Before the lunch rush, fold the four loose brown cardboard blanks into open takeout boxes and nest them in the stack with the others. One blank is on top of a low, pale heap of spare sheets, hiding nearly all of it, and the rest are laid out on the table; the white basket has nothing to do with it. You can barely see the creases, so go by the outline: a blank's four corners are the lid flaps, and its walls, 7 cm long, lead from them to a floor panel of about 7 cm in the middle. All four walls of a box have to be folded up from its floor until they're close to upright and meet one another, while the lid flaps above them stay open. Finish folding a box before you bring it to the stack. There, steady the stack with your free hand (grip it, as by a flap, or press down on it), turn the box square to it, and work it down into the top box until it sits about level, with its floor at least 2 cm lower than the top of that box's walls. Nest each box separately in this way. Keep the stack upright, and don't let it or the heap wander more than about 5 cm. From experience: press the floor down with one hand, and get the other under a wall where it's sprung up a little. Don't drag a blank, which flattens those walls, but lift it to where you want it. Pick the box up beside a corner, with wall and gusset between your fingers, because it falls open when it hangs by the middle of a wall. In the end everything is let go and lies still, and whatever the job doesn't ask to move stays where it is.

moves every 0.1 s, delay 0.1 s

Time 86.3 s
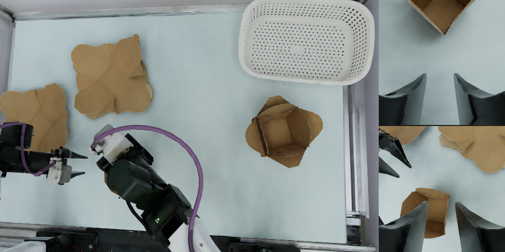C581 R432671248434554553570519569041 L397698241575566489485500401041

R523531498492513488500
R526529502493512488500
R527529502494511488500
R526529502494510488500
R526529502494510488500
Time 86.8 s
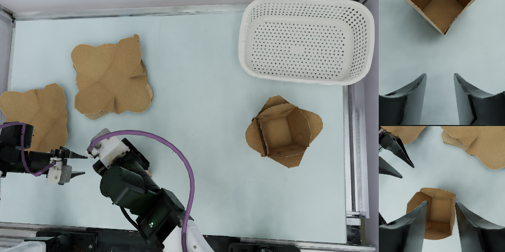C581 R431671248436554554572520566041 L397698241575566489485500401041

R525528500494508489500
R522526499494507490500
R518523498495504491500
R513517497496502493500
R507510498497501496500
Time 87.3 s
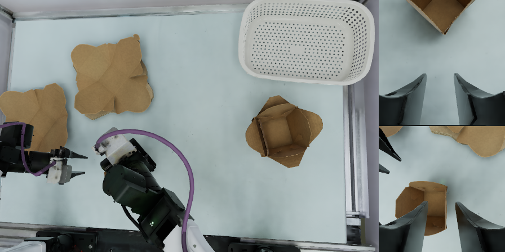C581 R436677247445562556578516560041 L397698241575566489485500401041

R503504500
R501500501
R499498501
R498497501
R498497500
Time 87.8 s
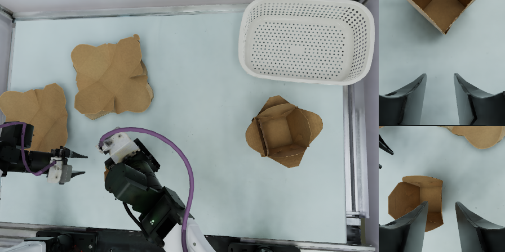C581 R438679247447564555579515559041 L397698241575566489485501401041

R498497500
R498497500
R498497500
R498497500
R498497500
R498497500
R496498501501500501504
R494499501
R489504501502501502508
R485510500502501503506
R483521500503501504500
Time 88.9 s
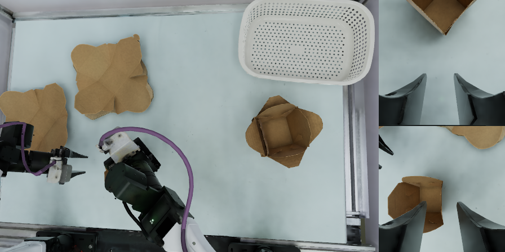C581 R437680248446564555579516558049 L397698241575565489485501401041

R484531497502500503500
R486539495502500501489
R487540496502501501489
R487536497503501502484
R488533498503501502491
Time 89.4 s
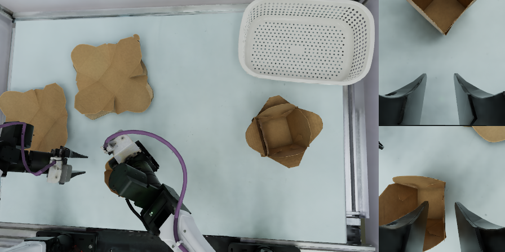C581 R434695246447565554579516559037 L397698241575565489485501401041

R488526501503501502490
R488522503503501502495
R489515503503501502500
R492511501
R494506499
